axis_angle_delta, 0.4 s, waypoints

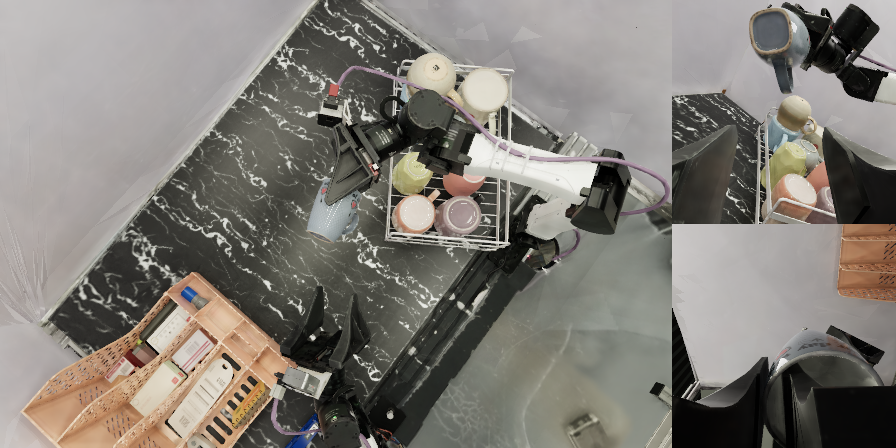R 371 -30 388, 36 93 8, -3 10 -100, 11. L 266 92 316, 62 -66 42, -77 -41 49, 60. Camera 278 68 1057, 9 -10 -99, -78 -62 0

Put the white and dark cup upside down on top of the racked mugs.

right position: -0.5 0.1 1.3; rotation: 0.84 -0.54 -0.02 3.4; gripper: 0.0
left position: 0.7 -1.3 0.9; rotation: -0.73 0.66 -0.19 8.2; gripper: 6.0
